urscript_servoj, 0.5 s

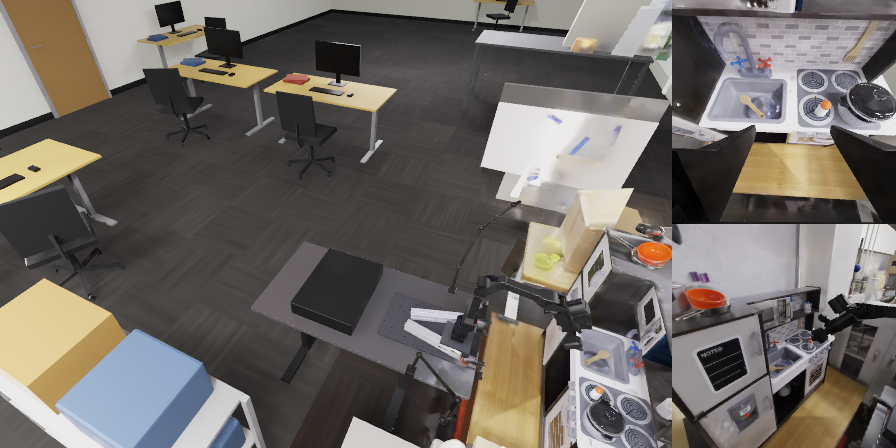R joints 4 90 83 -38 0 0, 443 28 181, 71 4 -71, 7 -100 1, 86. Camera -56 -1198 1508, -35 69 -64, 89 46 0
servoj([0.0643, 1.5794, 1.4557, -0.6564, 0.0028, -0.0072])
rq_move(0)

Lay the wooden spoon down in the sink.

halt
